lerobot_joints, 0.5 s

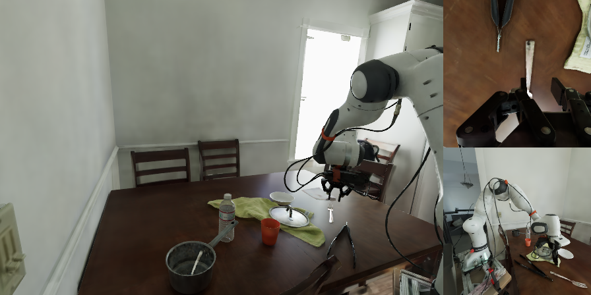R joints -29 29 -27 -120 23 154 5, 342 -526 119, 5 -17 -98, 97 24 1, 36. Camera 167 573 556, 61 -77 -21, -78 -63 3
{"j1.pos": -28.5, "j2.pos": 28.7, "j3.pos": -26.9, "j4.pos": -119.8, "j5.pos": 22.6, "j6.pos": 154.3, "j7.pos": 5.3, "grip.pos": 42}

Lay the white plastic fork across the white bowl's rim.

{"j1.pos": -31.4, "j2.pos": 33.0, "j3.pos": -25.8, "j4.pos": -113.7, "j5.pos": 23.1, "j6.pos": 151.8, "j7.pos": 3.4, "grip.pos": 43}
